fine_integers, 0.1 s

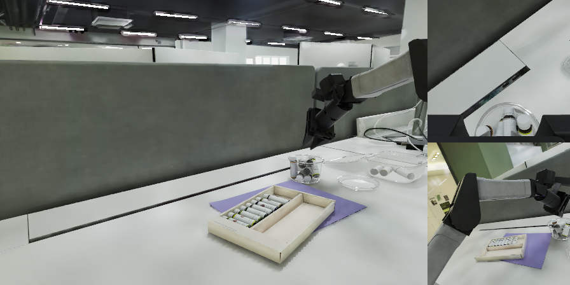R 615 -238 117, 75 -23 -62, -51 -80 -32, 27. Camera 56 535 330, 80 -56 -21, -57 -82 -3
61543,-23805,11732,-26061,9766,-13503,2709

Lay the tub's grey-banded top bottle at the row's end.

61141,-23314,7318,-26599,9699,-12516,2758
